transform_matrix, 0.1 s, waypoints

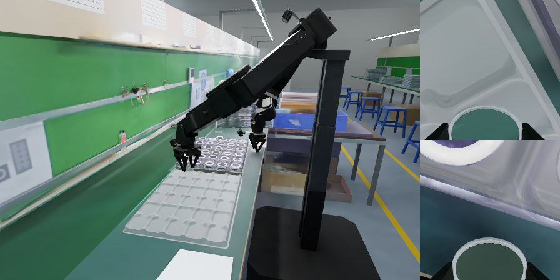R 198 -4 28, 1 1 -100, 38 -93 -1, 45. L 448 354 46, -1 1 -100, -49 -87 -1, 45. Camera 113 1248 472, 25 -92 -31, -97 -26 0
right matrix: 0.926 0.377 0.010 0.198 0.377 -0.926 0.012 -0.004 0.014 -0.007 -1.000 0.028; gripper: 0.045
left matrix: 0.870 -0.492 -0.007 0.448 -0.492 -0.870 0.010 0.354 -0.011 -0.006 -1.000 0.046; gripper: 0.045

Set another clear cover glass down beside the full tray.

right matrix: 0.928 0.371 -0.003 0.199 0.371 -0.928 0.010 -0.004 0.001 -0.010 -1.000 0.018; gripper: 0.041
left matrix: 0.869 -0.495 0.000 0.452 -0.495 -0.869 0.015 0.350 -0.007 -0.013 -1.000 0.042; gripper: 0.042
